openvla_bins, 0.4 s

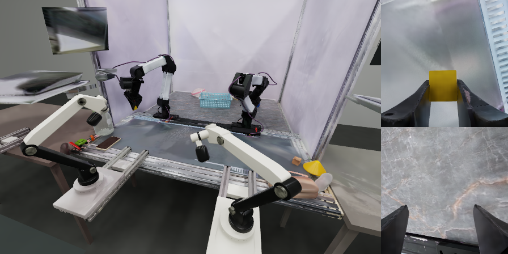R 415 -151 1276, -15 45 88, 78 60 -17, 68. L -394 -138 1182, -42 65 64, 58 -35 74, 24. Camera 550, 0 -89 -46

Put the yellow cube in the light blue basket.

154 140 107 108 162 151 205 149 105 164 118 148 120 0
